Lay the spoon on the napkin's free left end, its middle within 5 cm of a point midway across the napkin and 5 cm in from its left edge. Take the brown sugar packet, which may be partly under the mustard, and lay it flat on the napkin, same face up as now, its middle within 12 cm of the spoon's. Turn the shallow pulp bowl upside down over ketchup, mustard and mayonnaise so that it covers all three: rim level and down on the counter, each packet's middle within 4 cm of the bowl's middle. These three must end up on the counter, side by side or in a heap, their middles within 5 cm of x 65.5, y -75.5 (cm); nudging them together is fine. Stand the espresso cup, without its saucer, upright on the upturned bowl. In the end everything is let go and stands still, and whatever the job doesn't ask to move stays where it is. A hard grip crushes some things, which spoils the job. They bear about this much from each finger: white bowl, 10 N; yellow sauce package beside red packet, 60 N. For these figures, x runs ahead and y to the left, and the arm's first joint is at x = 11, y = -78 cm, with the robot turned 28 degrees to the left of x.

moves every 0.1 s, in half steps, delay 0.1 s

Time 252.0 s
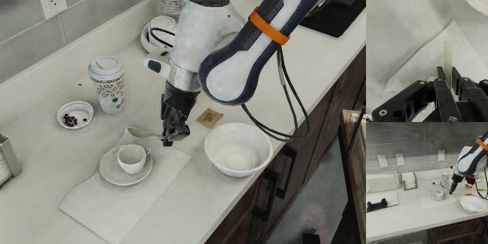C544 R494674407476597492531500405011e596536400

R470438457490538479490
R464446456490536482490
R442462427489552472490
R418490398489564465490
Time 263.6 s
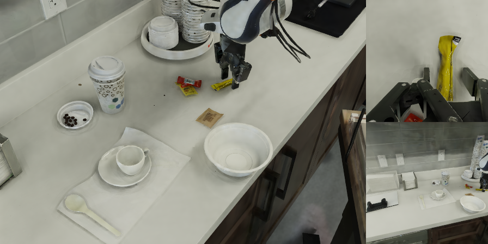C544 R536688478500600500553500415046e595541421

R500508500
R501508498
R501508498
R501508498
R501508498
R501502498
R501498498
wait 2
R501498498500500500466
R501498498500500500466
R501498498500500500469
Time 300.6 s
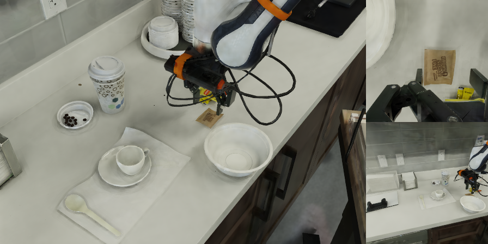C544 R519680442500600500418500557064e598536405

R506502494
R506500499
R504500500
hold
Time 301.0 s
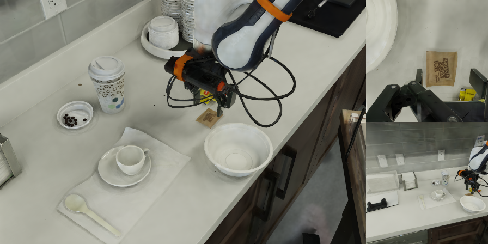C544 R519680441500600500418500557064e598536405

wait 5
R497502498500502500500
R495508497
R495516497
R497524498
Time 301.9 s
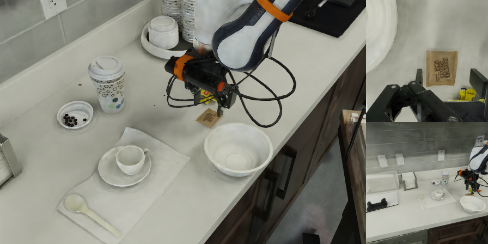C544 R519680441500600500419500558064e597536405

R496536500
R497546501
R496546500
R496544500
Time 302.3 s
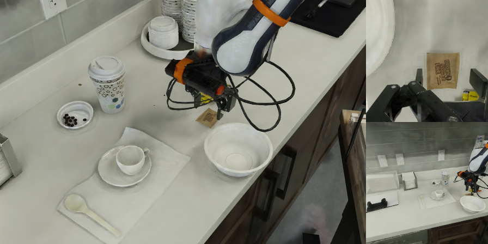C544 R519684441499600500420499560064e595537405

R493536500
R493528500
R492518502
R492512502
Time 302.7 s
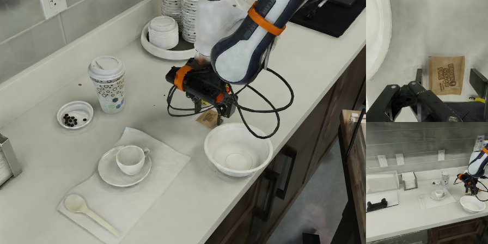C544 R520688440500600501420500560064e592538405

R490510501
R490508501
R490510501
R491508504
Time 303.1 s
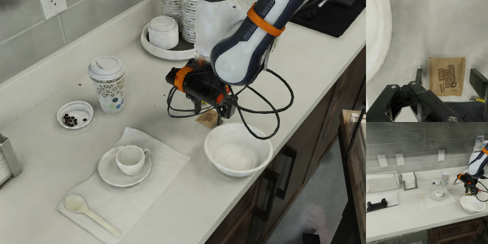C544 R520688440500600500419500559064e592539405

R494508506498500499483
R496506507500500500483
R498502506500502500486
R501504503501500498495
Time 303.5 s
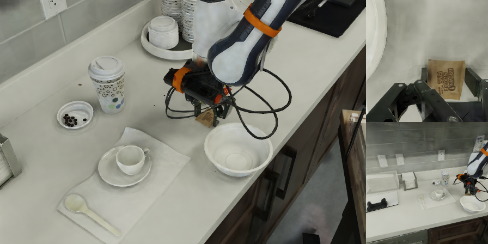C544 R518688441500600500419500559050e591539405

R503504499
R503504499
R503504499
R503504499
R503504499
R503504499
R503504499
R503486499
R503470499
R503446499
R506424499
R508428498
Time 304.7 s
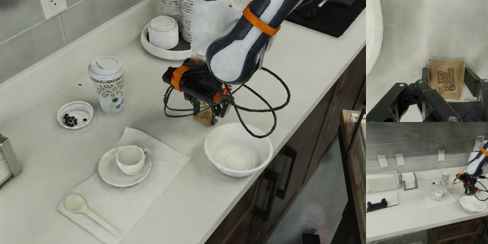C544 R517686441500600500418500558050e592538405

R512440496
R516458494
R519474493
R519480493
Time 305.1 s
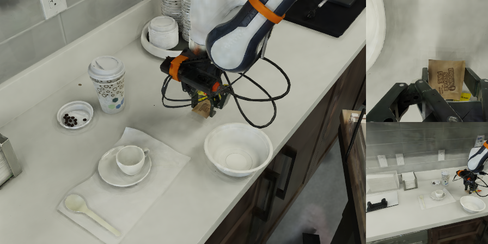C544 R517681442499600500418500558050e596536405

R517482492
R513486491
R509490494
R504496498
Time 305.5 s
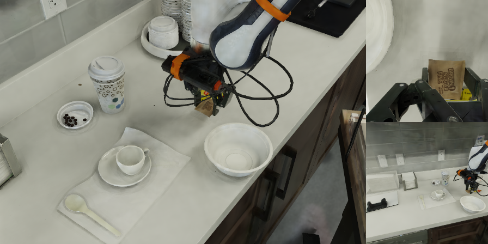C544 R518679441501600500419500559050e597536405

R502500501
hold
R498504503
R496502502
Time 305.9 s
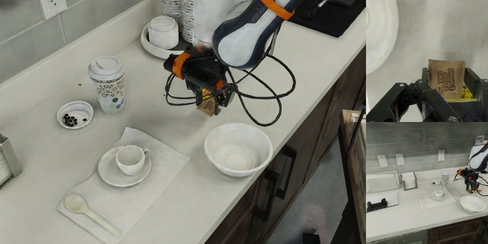C544 R519679440500600500419500559050e600535405

R496502502
R496502502
R496502502
R496502502
R496502502
R496502502
R496468502
R496434500
R483390478500492500490
R471356453499488502490
R448360407496484502490
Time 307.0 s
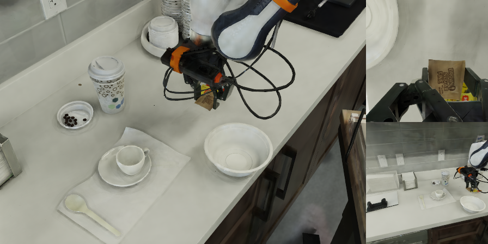C544 R517669440501600501417500556050e604533404

R430378372496482502490
R415422346497482501490
R406460335500482500490
R401498335501484498490
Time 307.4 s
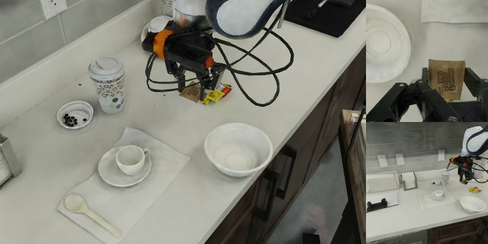C544 R505652419499600500412499547050e609531400

R395522338499486497490
R391544343500486496490
R388560345499488494490
R387578347498488496490
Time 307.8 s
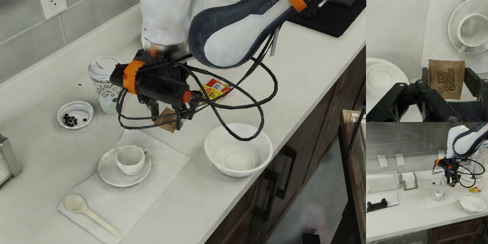C544 R492654395498600502408498539050e599535395

R387592350496486495490
R394618361495490497490
R401640373495494497490
R426630412494500498490
